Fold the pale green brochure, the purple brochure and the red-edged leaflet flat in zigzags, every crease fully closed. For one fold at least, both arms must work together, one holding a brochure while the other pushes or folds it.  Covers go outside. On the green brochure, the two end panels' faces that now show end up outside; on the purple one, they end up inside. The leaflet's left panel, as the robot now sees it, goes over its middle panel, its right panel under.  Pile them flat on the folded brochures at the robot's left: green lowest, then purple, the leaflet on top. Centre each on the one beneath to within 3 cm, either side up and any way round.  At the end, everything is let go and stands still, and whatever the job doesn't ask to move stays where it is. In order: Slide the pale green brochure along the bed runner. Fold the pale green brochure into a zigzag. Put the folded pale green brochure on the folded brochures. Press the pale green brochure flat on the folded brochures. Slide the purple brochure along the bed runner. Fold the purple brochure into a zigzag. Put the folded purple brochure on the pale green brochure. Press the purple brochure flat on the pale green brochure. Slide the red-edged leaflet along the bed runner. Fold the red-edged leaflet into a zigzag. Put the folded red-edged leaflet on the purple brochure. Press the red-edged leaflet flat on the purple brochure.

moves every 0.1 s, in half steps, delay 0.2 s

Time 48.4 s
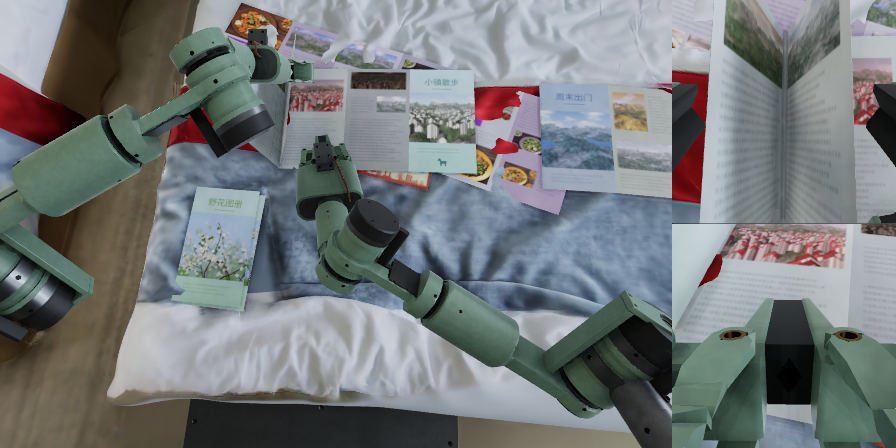C575 R484675336488558581599501514000e565633237 L465656360502585553600500496076e402598269

L500506500e494492504
L500506498
L500508498
L502508498
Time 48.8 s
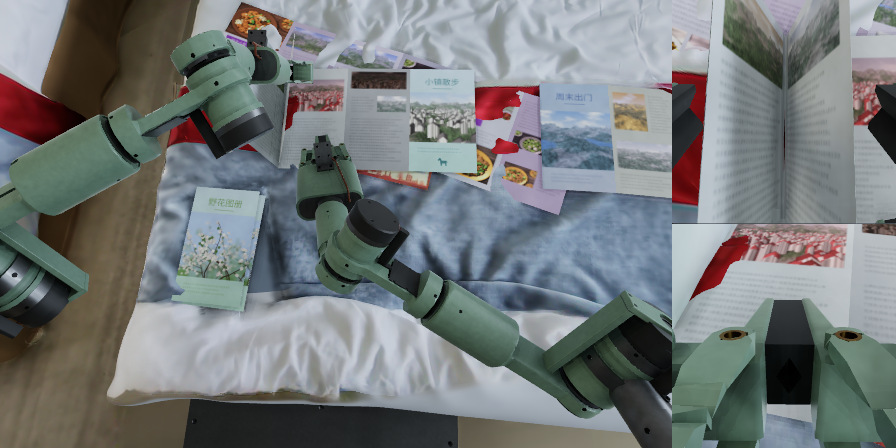C575 R484675336488558581599501514000e565633237 L464657360502585553600501496077e401597269

L502508498
L500506498
L502504498
L502504498
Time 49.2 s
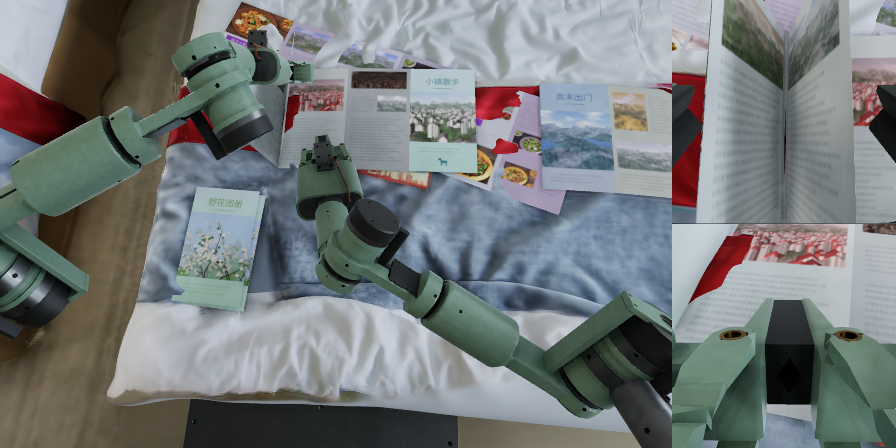C575 R484675336488558581599501514000e565633237 L464657360502584554600501496078e401597269

L502504498
L502504498
L502504498
L502504498
L502504496
L502474496
L502446498
L500434500
L500432502
L500460502
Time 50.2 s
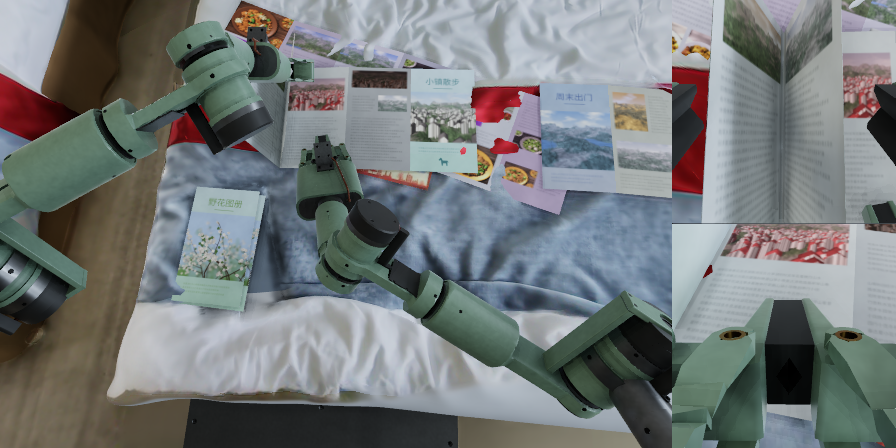C575 R484675336488558581599501514000e565633237 L465654359502585552600500496076e401595270

L502488500
hold
hold
hold
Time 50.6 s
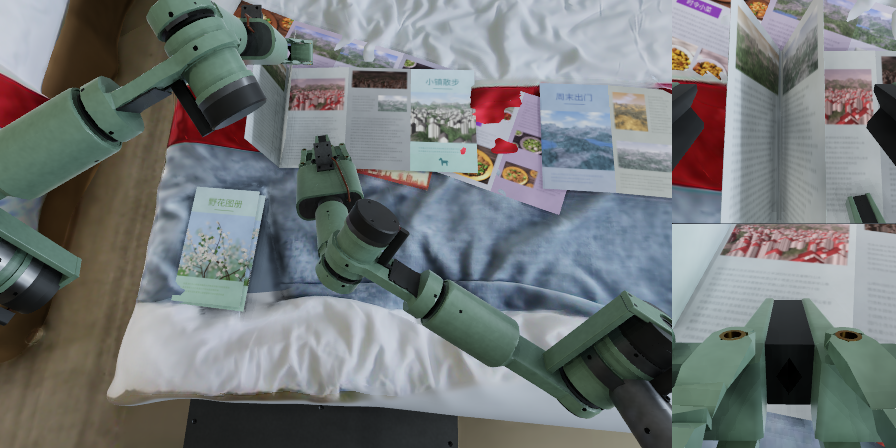C575 R484675336488558581599501514000e565633237 L466644359503585553600499496076e402591272

L498512500
L496522500
L496524500
L496520500
L496520500
L496518500
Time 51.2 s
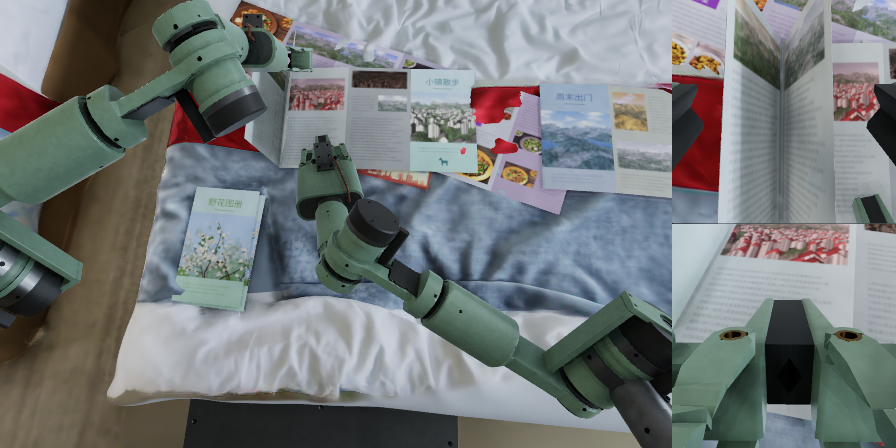C575 R484675336488558581599501514000e565633237 L465648359503585552600500495076e401593271

L498512500
L500512500
L500512500
L500512500
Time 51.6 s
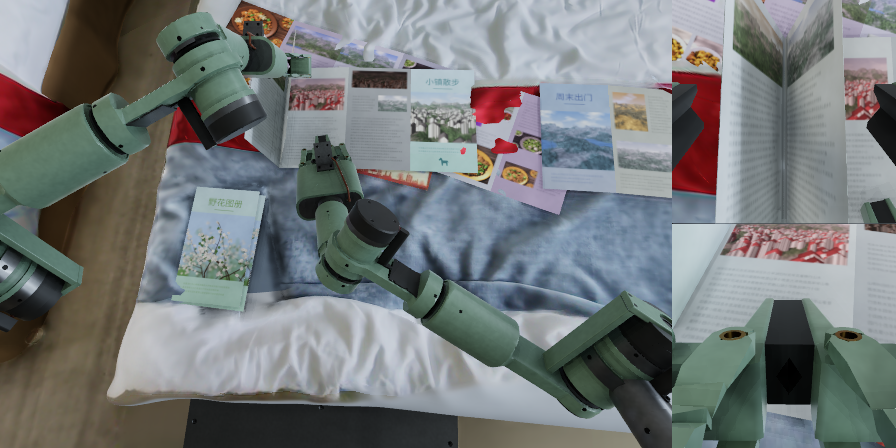C575 R484675336488558581599501514000e565633237 L465652359503585552600500495076e400595271

L500510500
L498510500
L500510500
L500508500
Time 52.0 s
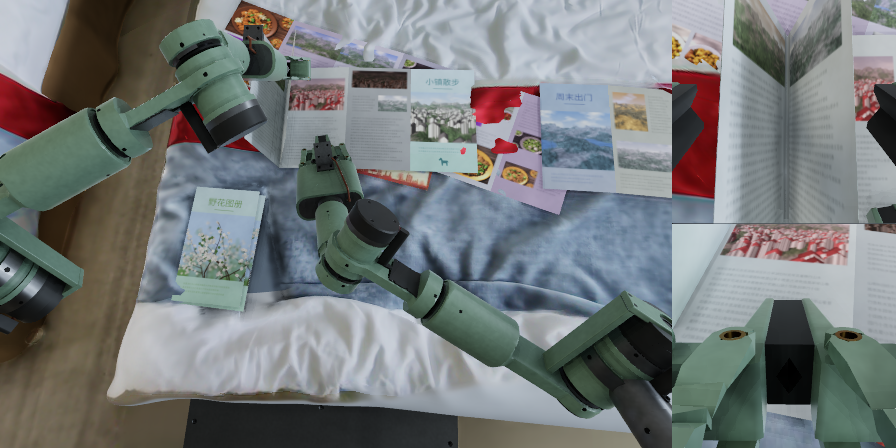C575 R484675336488558581599501514000e565633237 L464654359503585552600500496076e400596270

L500506500
L500506500
L500506500
L500506500
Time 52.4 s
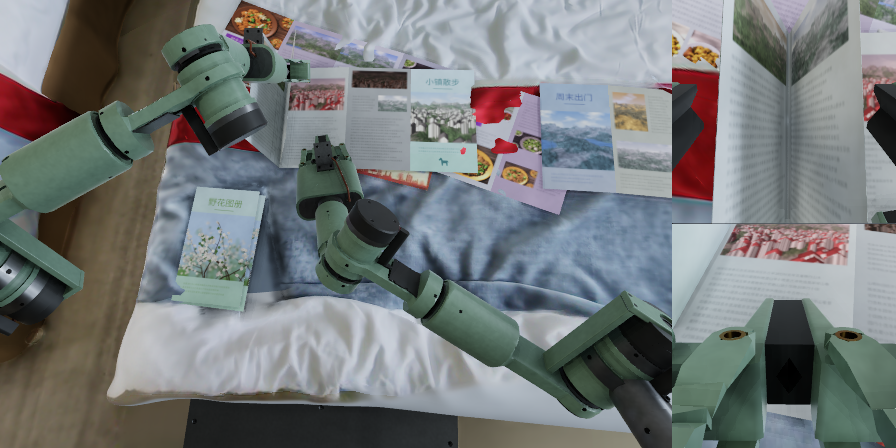C575 R484675336488558581599501514000e565633237 L464656359502585552600500496076e400597270

L500504500
L500504500
L500504500
L500506500
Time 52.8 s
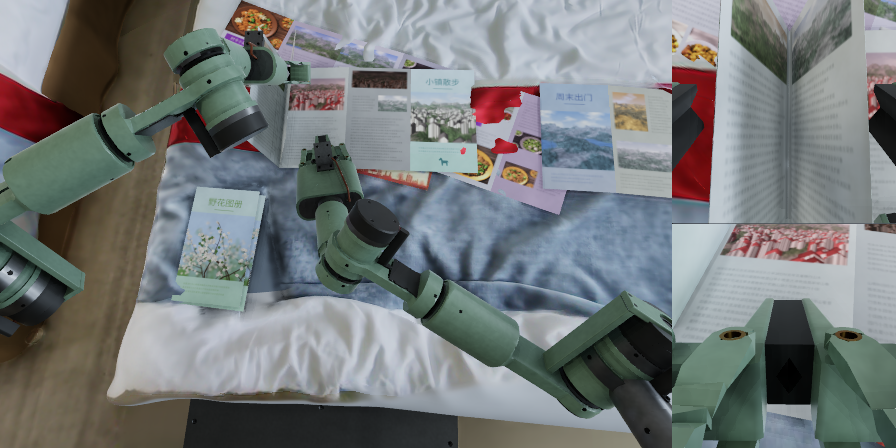C575 R484675336488558581599501514000e565633237 L464657359502585552600500496076e400597270

L500506500
L500504500e496494504
L500504500e496492504
L502504498
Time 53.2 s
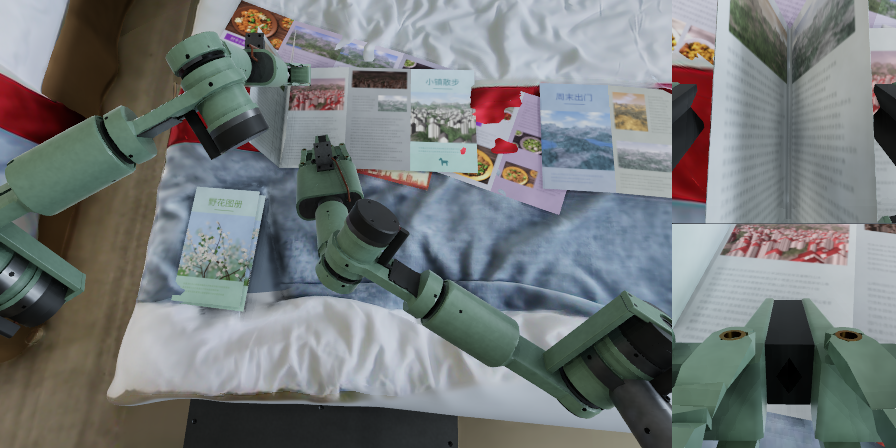C575 R484675336488558581599501514000e565633237 L464658359502585552600500496076e400598270

L502504500
hold
hold
hold
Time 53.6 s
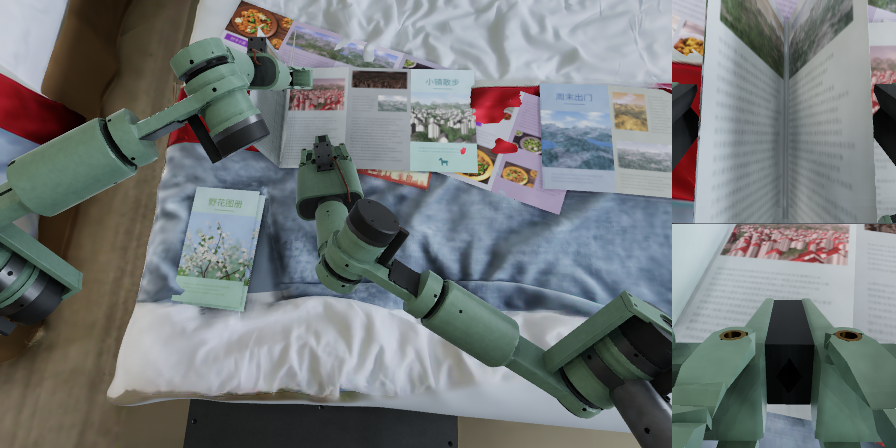C575 R484675336488558581599501514000e565633237 L464659359502585552600500496076e399597270

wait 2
L500500500500500500460
L500498500500500500460
L500500500500500500460
L500500500500500500460
